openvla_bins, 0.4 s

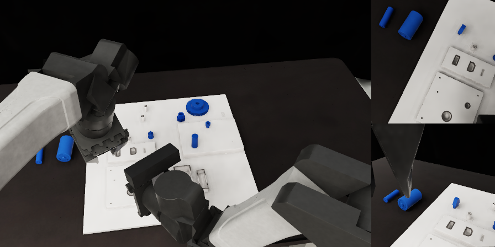R -103 119 749, -60 -44 66, 79 -45 42, 10. L -150 59 685, -24 26 93, 84 -42 33, 29. Camera 706, 0 -70 -71

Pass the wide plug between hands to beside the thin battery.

114 141 116 132 123 125 0 144 130 116 112 127 118 99
